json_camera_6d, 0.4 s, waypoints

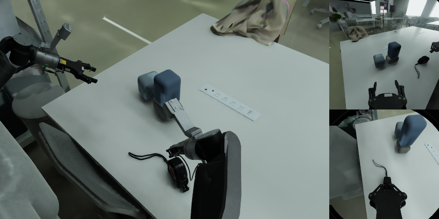R 29 123 834, -32 15 94, 87 -36 35, 0. L -282 -138 1033, 81 26 53, 22 69 -68, 70. Camera 853, 0 -68 -73
{"right": {"position": [0.029, 0.123, 0.834], "rotation": [-0.387, -0.922, 0.019, 0.865, -0.356, 0.354], "gripper": 0.000}, "left": {"position": [-0.282, -0.138, 1.033], "rotation": [0.547, -0.671, -0.500, 0.224, 0.693, -0.685], "gripper": 0.070}}

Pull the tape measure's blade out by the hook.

{"right": {"position": [0.037, 0.189, 0.886], "rotation": [-0.410, -0.868, 0.282, 0.895, -0.323, 0.308], "gripper": 0.069}, "left": {"position": [-0.282, -0.138, 1.033], "rotation": [0.546, -0.671, -0.501, 0.222, 0.693, -0.686], "gripper": 0.070}}
